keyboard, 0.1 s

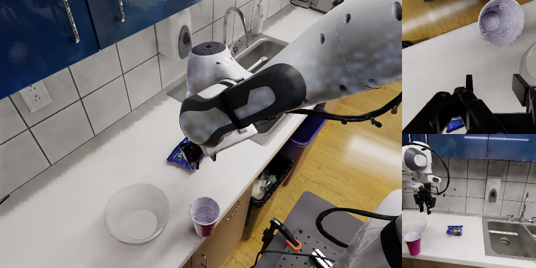R 10 626 502, -1 100 -1, -84 -2 -54, 52. Camera 881, 0 72 70, 100 0 0

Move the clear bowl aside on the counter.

> a8 f12 s1 e1
